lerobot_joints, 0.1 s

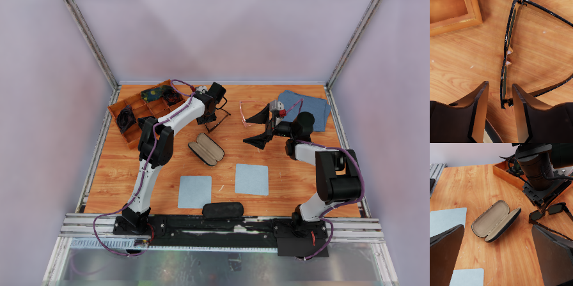R joints 6 91 39 65 -77 12, 315 -105 208, 13 99 5, 99 -13 -2, 88. L joints -33 133 115 -51 -28 -48, 462 74 63, 51 21 -83, 36 -93 -2, 33. Camera -183 -6 952, 51 3 -86, 2 -100 -2
{"right_j1.pos": 6.0, "right_j2.pos": 91.4, "right_j3.pos": 38.8, "right_j4.pos": 64.7, "right_j5.pos": -76.7, "right_j6.pos": 12.2, "right_grip.pos": 100, "left_j1.pos": -32.8, "left_j2.pos": 132.9, "left_j3.pos": 115.5, "left_j4.pos": -51.4, "left_j5.pos": -27.6, "left_j6.pos": -47.5, "left_grip.pos": 37}

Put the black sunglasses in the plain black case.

{"right_j1.pos": 6.0, "right_j2.pos": 91.4, "right_j3.pos": 38.8, "right_j4.pos": 64.7, "right_j5.pos": -76.7, "right_j6.pos": 12.1, "right_grip.pos": 100, "left_j1.pos": -33.1, "left_j2.pos": 133.2, "left_j3.pos": 113.1, "left_j4.pos": -47.9, "left_j5.pos": -28.0, "left_j6.pos": -47.6, "left_grip.pos": 36}
